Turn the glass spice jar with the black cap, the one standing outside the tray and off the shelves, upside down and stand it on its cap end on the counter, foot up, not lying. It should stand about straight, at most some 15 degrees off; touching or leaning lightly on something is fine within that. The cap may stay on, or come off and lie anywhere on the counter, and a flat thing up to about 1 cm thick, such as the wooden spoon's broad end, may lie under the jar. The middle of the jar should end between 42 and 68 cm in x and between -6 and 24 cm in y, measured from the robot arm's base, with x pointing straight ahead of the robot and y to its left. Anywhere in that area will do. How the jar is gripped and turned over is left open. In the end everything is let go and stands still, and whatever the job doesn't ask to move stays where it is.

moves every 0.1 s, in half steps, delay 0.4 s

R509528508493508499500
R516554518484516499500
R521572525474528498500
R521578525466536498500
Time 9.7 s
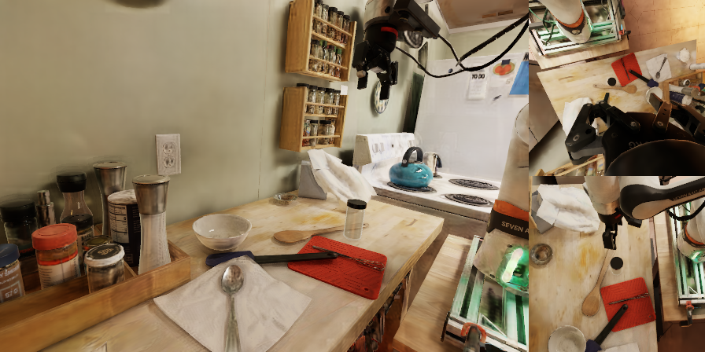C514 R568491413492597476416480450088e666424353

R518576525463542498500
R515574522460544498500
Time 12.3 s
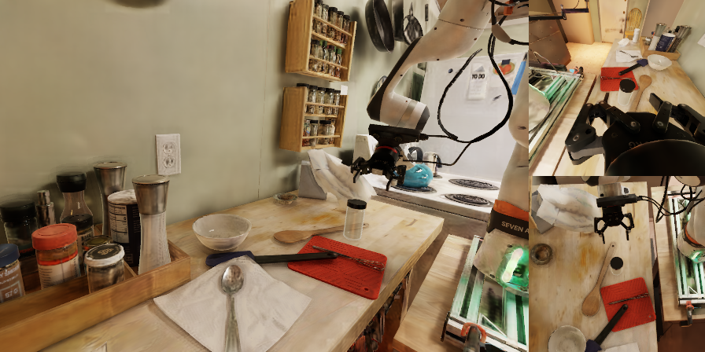C514 R578550424445548432421496561088e633422399

R496506502492510503500
R499500501494508503500
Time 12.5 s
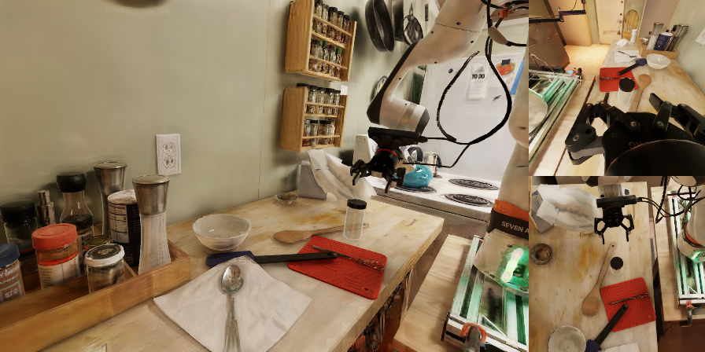C514 R578552424443547432423497564088e632423401

R497496503496506504500
R499492504499504504500
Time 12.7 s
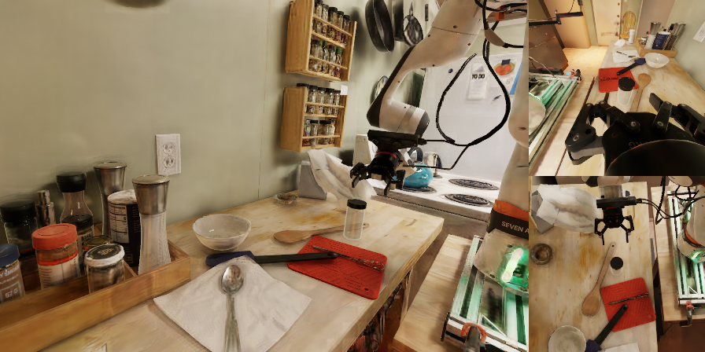C514 R577553424441545433425499566088e631424403

R499490504499504504500
R499490504
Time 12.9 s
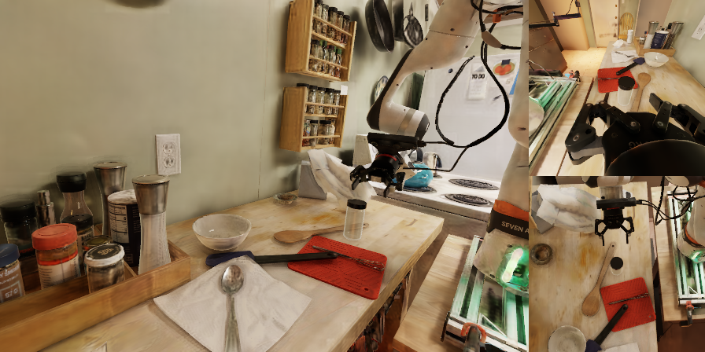C514 R577555423440544433426501567088e630424404

R499490504
R499492501
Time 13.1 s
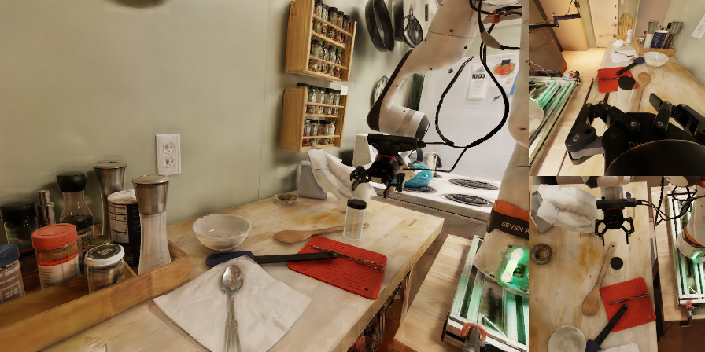C514 R577555423440544433426501567088e629424405

R500494500
R499496499
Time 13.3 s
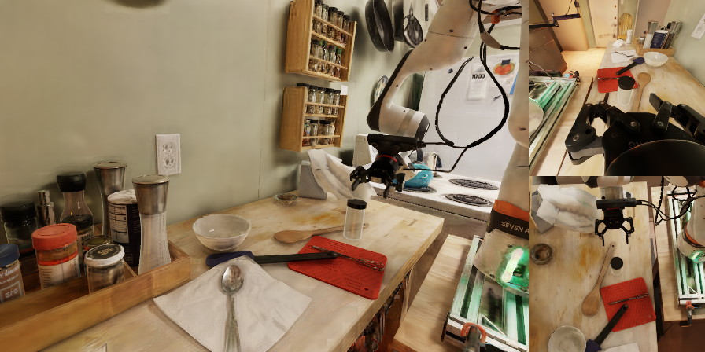C514 R577555423440544434426501568088e630424405

hold
hold
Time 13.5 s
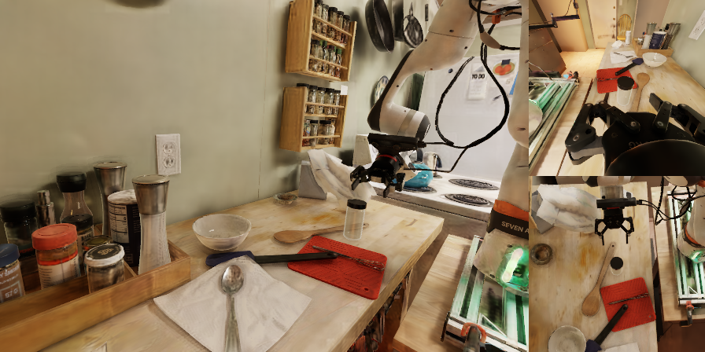C514 R577554424439543434427500568088e630424405

hold
R491522489
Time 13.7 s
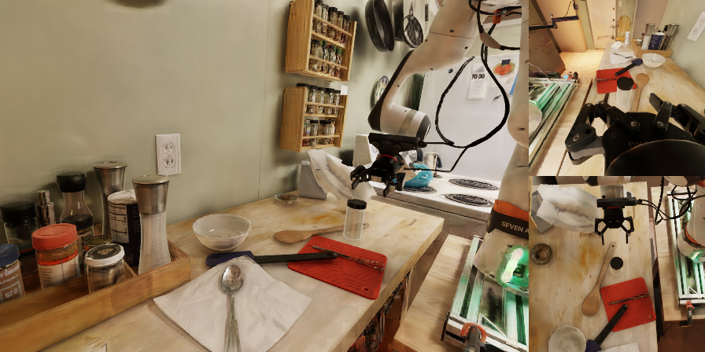C514 R577554424438543434427500569088e630424405

R482544481
R474562467
R466576457
R457578449500496494500
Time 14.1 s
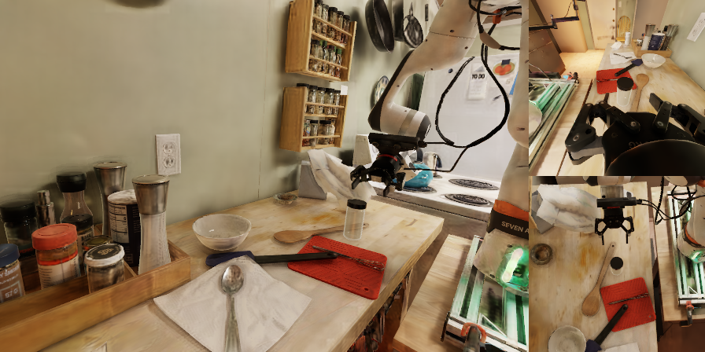C514 R577554424438542434427500569088e630424405

R453574445500496494500
R456564448503496494484
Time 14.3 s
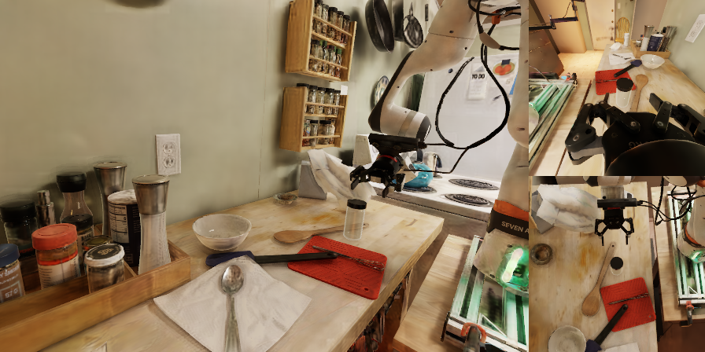C514 R576555423436541435428499570088e629425405

R462554453503496494484
R472542465503496494487
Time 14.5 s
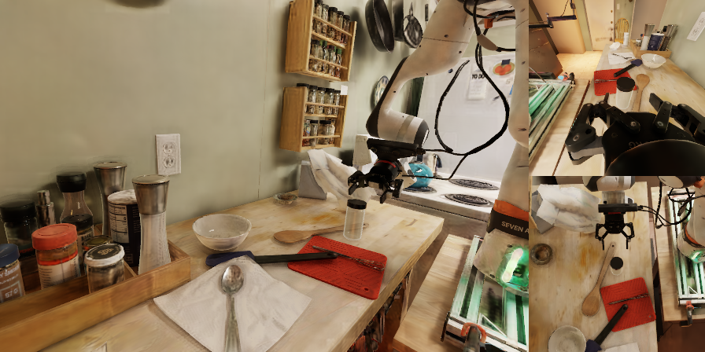C514 R573559420436541435429499570088e626426407

R482534475504496496500
R491526486504498496500
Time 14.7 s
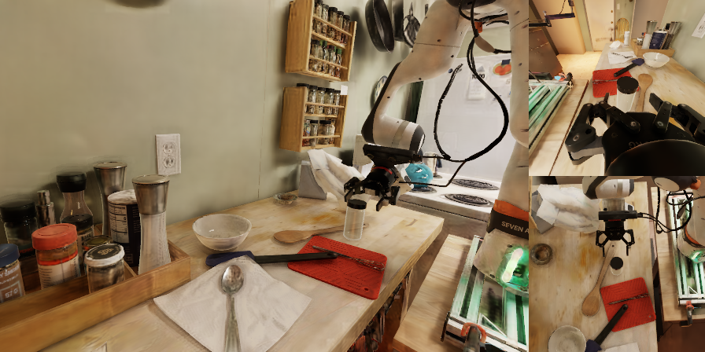C514 R569563416436540434428500570087e623428409

R497522492
R500520494504498496460
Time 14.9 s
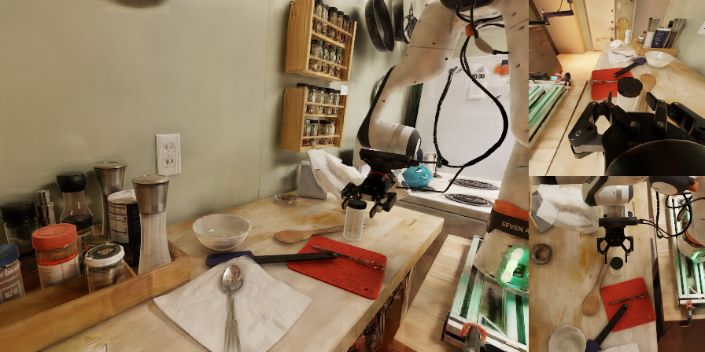C514 R566566413436540434428500569074e620429410

R500518494504498496460
R500518494503498494460
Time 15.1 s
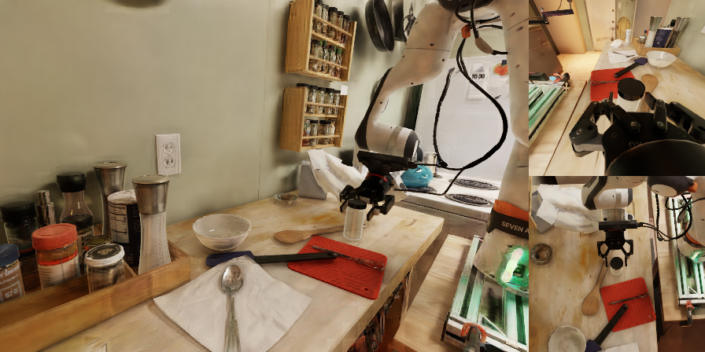C514 R565567411437540434428500569072e619430410

R500516494501498496460
R500512494500498497460
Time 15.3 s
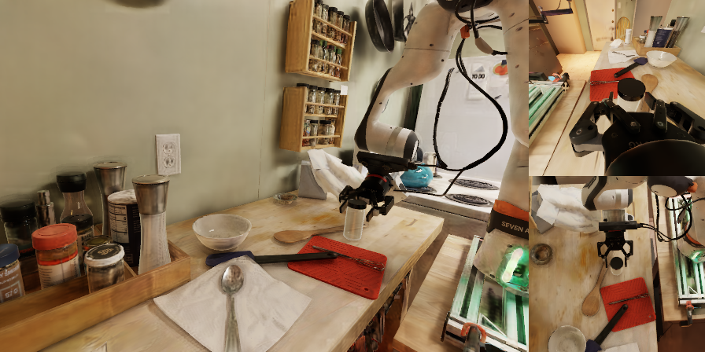C514 R564567411437540434428500569070e619430410

R501512496500498497460
R501512496500498497460
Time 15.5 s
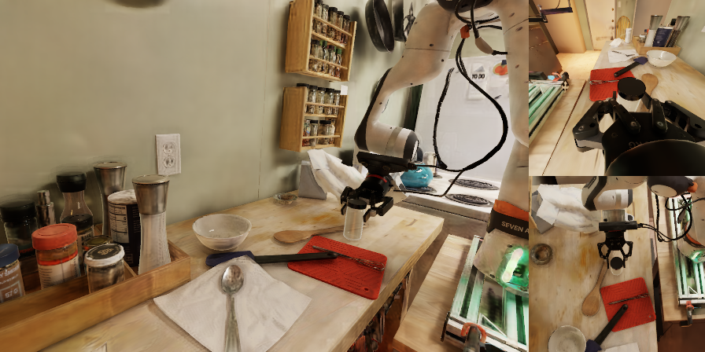C514 R565568411437541434428499569055e619430410

R503512497500498497460
R501512499
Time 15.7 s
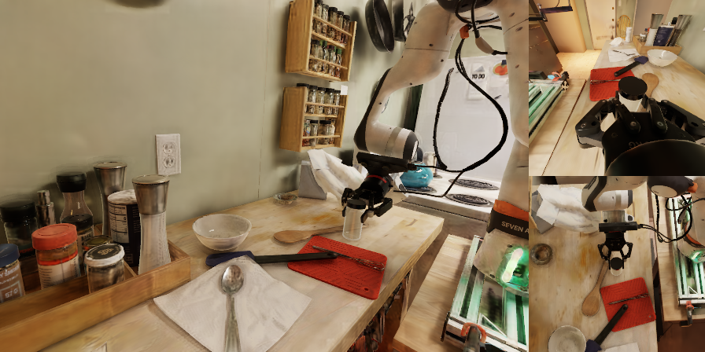C514 R564568411437541434428499569049e619430410

R501512499
R501512499
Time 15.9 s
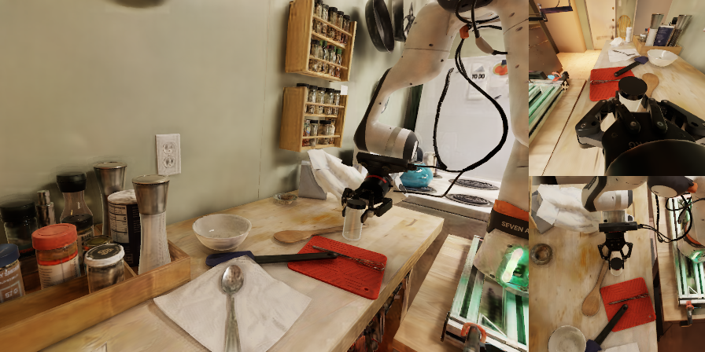C514 R564568410437541434427499569049e619430410

R501512499
R497492503504500493490
R492472506507500490490
R476456516518502475490
R464442524527506465490
R453434530533506459490
R449426528536506459490
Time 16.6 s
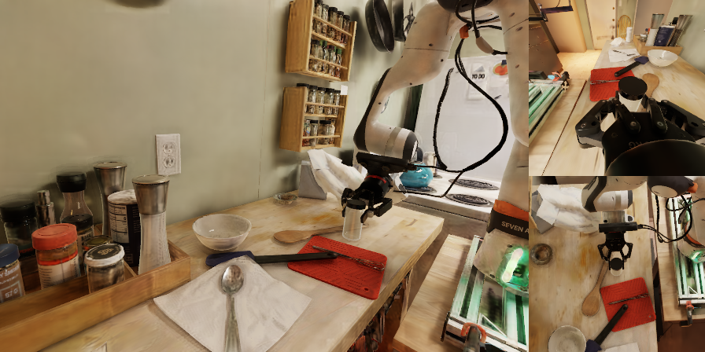C514 R564568410438542434427500569049e619429410

R447432530536508459490
R447442533536510459490
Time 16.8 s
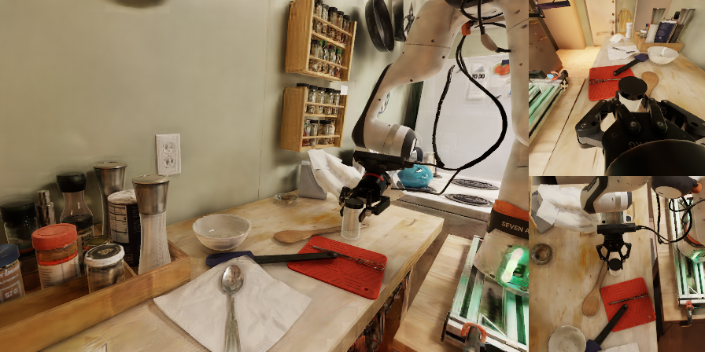C514 R562568412440548436428501569049e620428406

R449454534534510458460
R445464538534510458460
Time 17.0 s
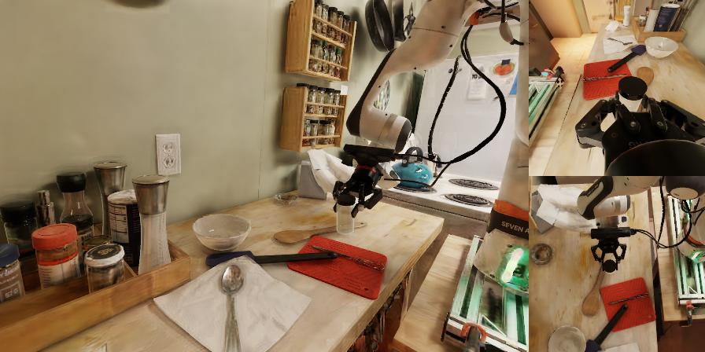C514 R558566415445560442428503570049e623424399

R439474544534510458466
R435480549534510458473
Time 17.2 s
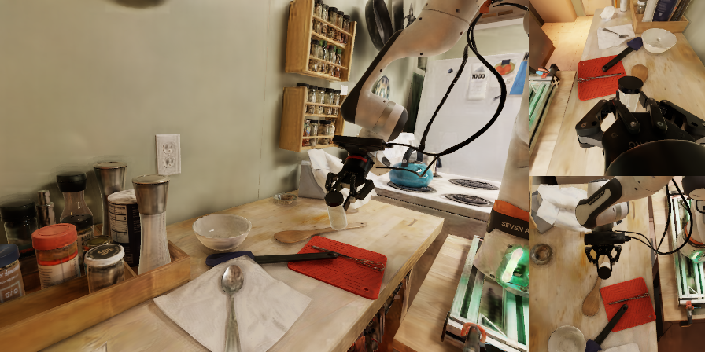C514 R553562417451571449430503571044e627421392

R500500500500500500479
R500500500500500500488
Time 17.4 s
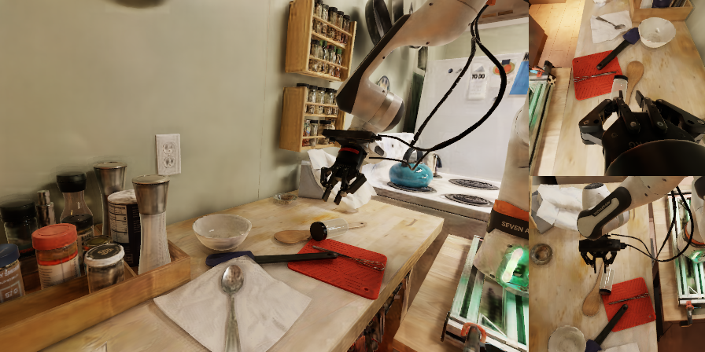C514 R550560419459580457431504573031e629420388

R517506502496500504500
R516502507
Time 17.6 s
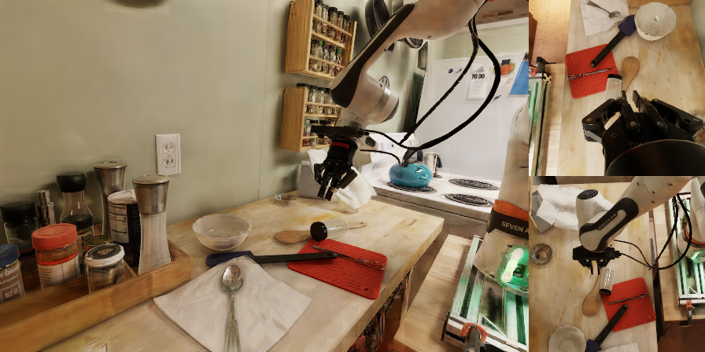C514 R545559422467588466433504574017e629420386

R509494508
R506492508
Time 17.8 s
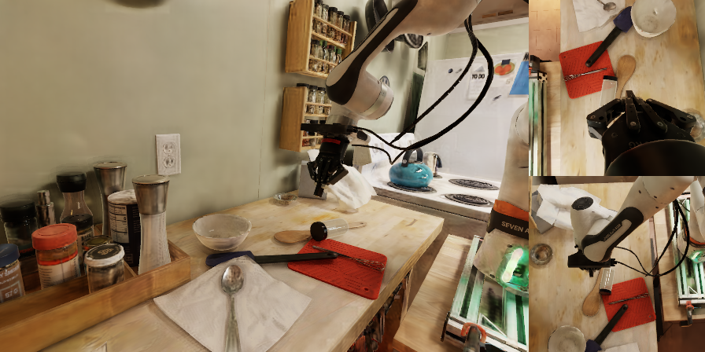C514 R542558422471591469434504575002e628420385

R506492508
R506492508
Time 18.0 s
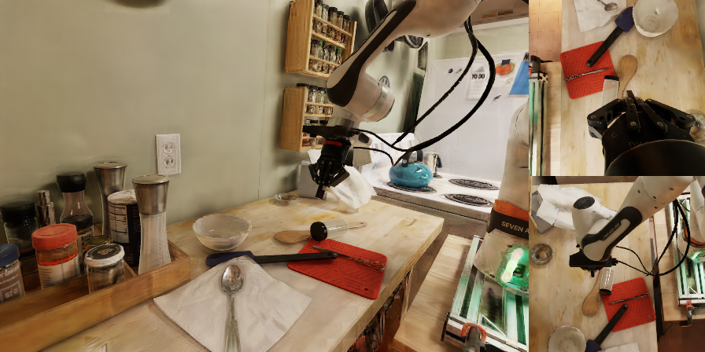C514 R543559421471590469434504575000e627420386

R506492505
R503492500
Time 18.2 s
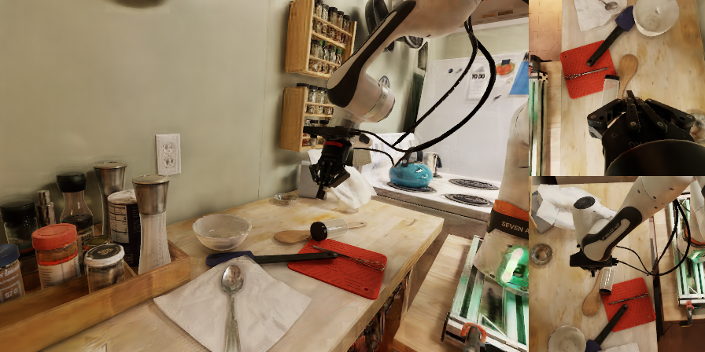C514 R543559421471590469433504575000e627420386

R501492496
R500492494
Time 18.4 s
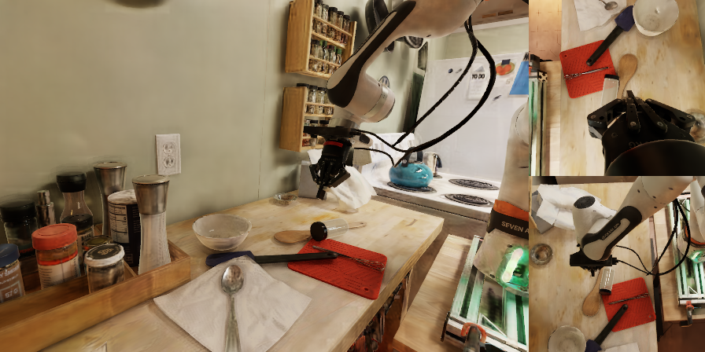C514 R544559422470590469434504575000e628420386

R500494494
R500496497
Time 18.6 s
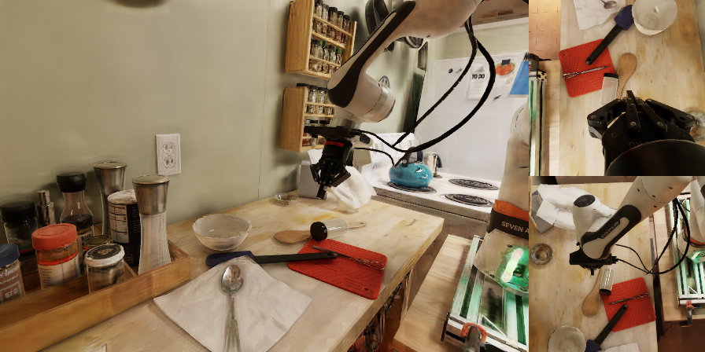C514 R544559423470590469434504575000e628420386

hold
hold
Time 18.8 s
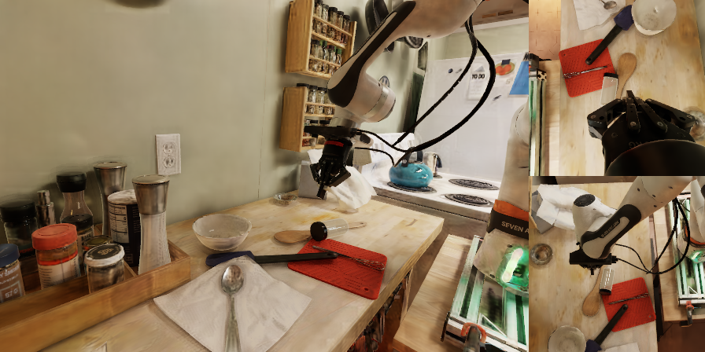C514 R544559423470590469434504575000e628420386

hold
hold
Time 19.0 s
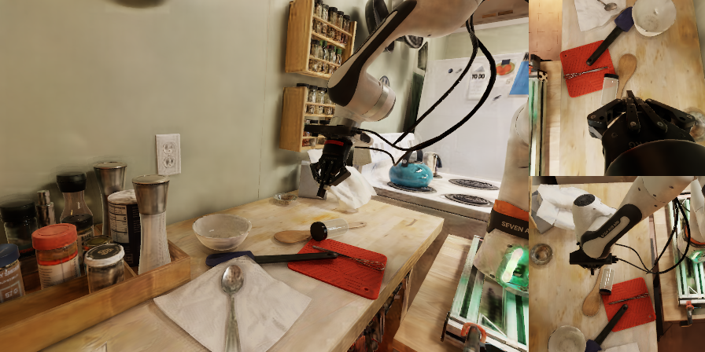C514 R544558422470590468433504575000e628420385

R514502488497502503540
R528504477496506507540
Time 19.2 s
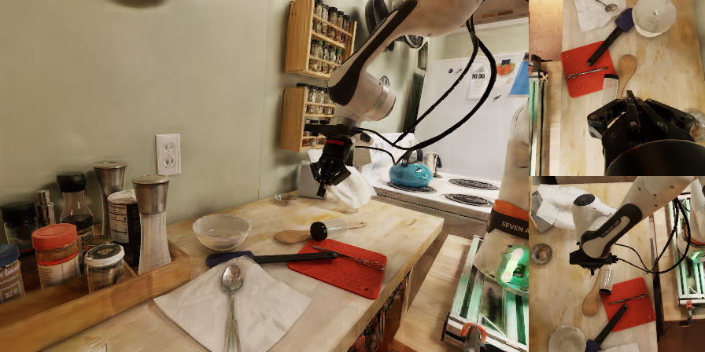C514 R544558422470590468433504574000e628420385

R540510463496508510540
R547516459496508510540
R544528462499508510540
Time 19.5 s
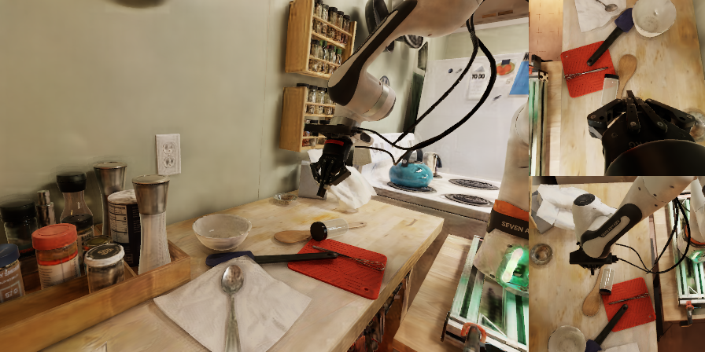C514 R544558422469590468434504575002e629420385

R539538468500508511540
R525552477502508510533
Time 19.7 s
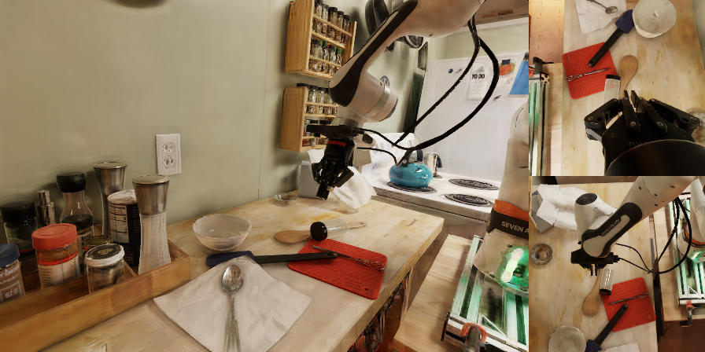C514 R545559420467588467435504576017e629420385

R516562483502508510525
R505568491502508507516
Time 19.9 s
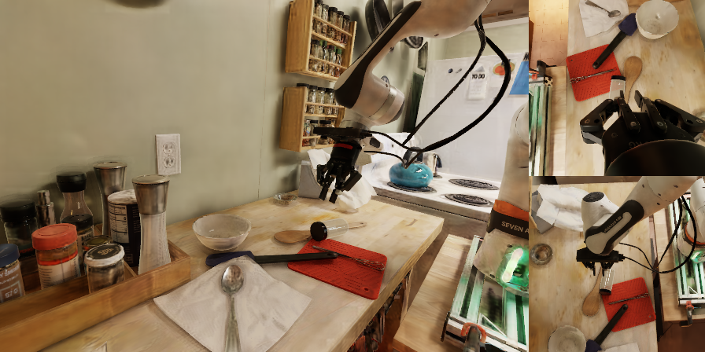C514 R549560417464586465436505577035e631419384

R503570497502506504507
R500568503503506500500
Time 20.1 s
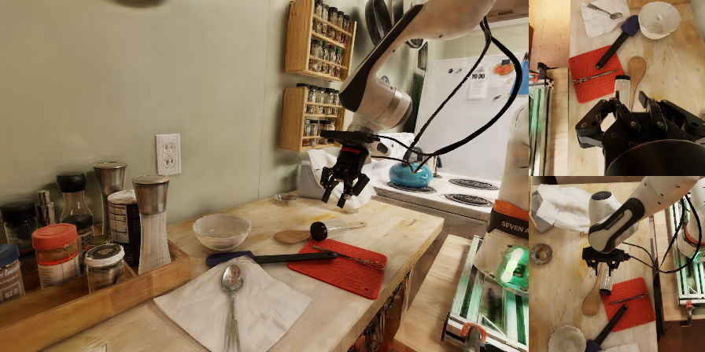C514 R551562414460584465438504578052e632419383

R499554507
R496546510
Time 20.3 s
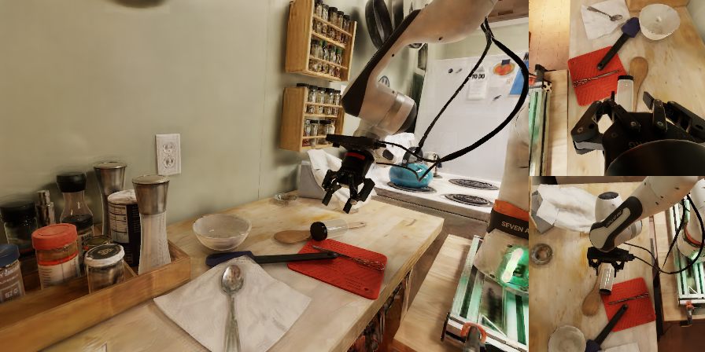C514 R552565412455582465440502580069e630419384

R492542512504500496500
R490540510
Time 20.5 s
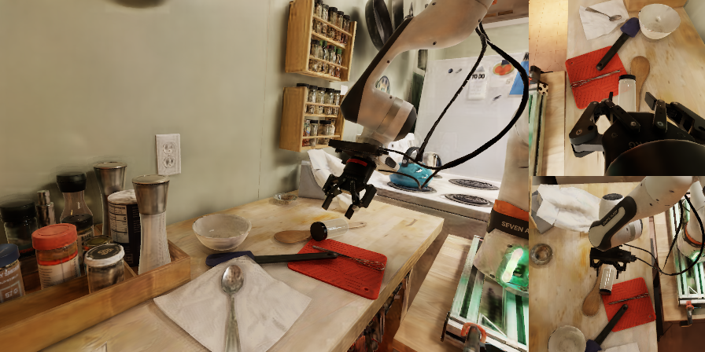C514 R552568411452581465442501581073e628420386

R493542510
R493538510
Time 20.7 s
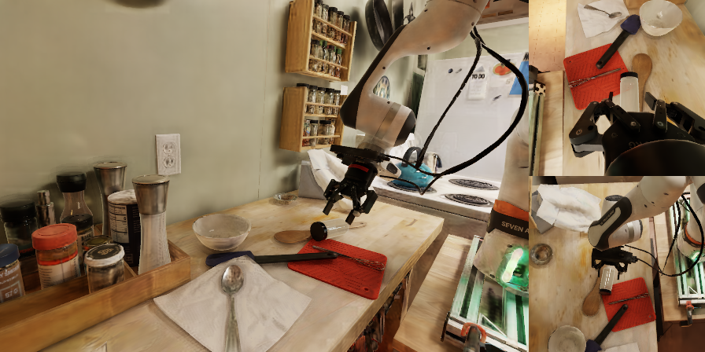C514 R553571410451580465443501582073e625421387

R495540509504500496500
R493540507504500496500
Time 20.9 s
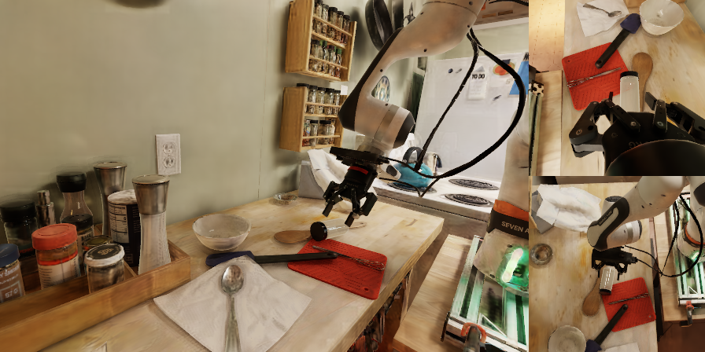C514 R552573410451580465443501582073e623421389

R495536509504500496500
R496530507504500493500
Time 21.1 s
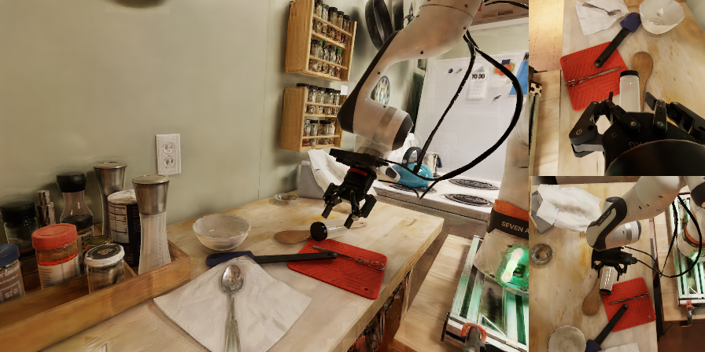C514 R552574410451580465443501582073e622422390

R496524507504500493500
R496522507504498493500
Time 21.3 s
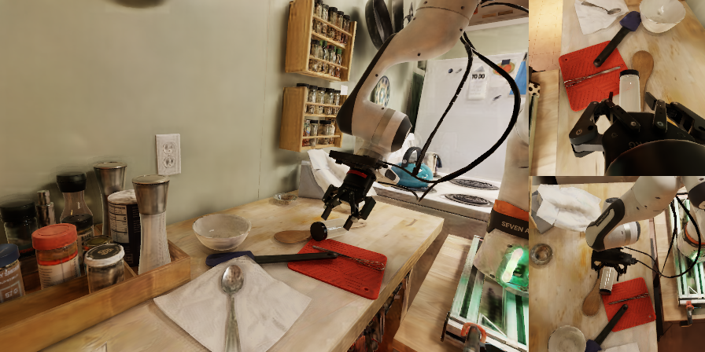C514 R552575410450579465443500582073e621422391

R497520509505500494500
R499520507504500493500
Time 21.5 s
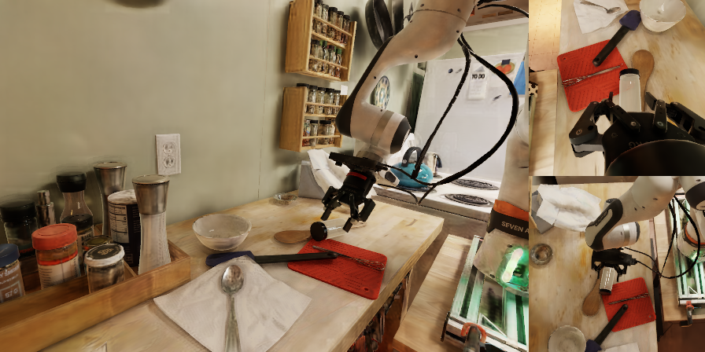C514 R552576410450579465443500582073e619423391

R500520506503500494500
R499516504
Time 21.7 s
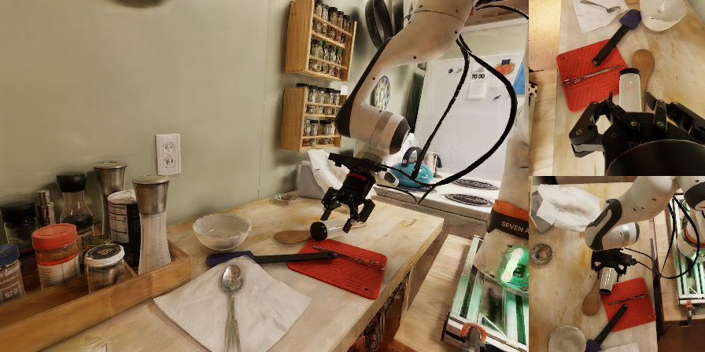C514 R551577410450579465443500582073e619423392

R499510504
R499504504
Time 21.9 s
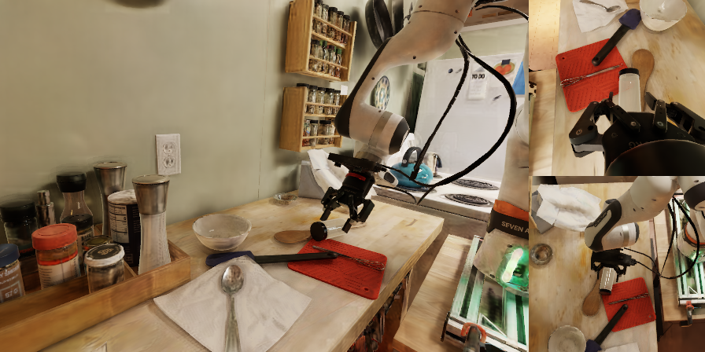C514 R551577411450580466443500582073e618423392

hold
R501496501
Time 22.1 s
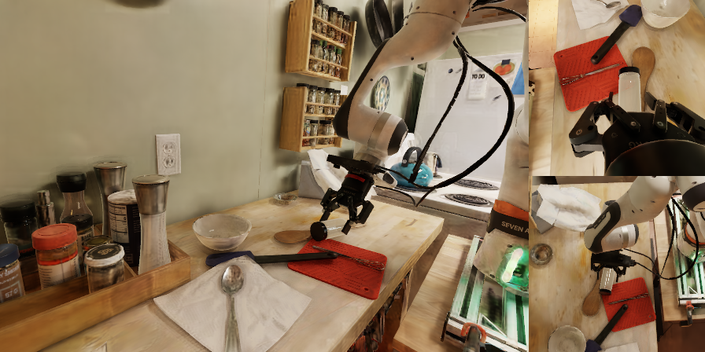C514 R551578411452581466443500582073e617424392

R501494499
R501494499
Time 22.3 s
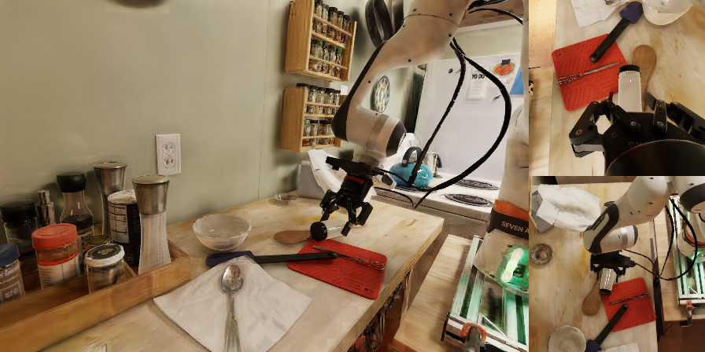C514 R551580411452581466443501582073e616424393

R500494497
R500494497
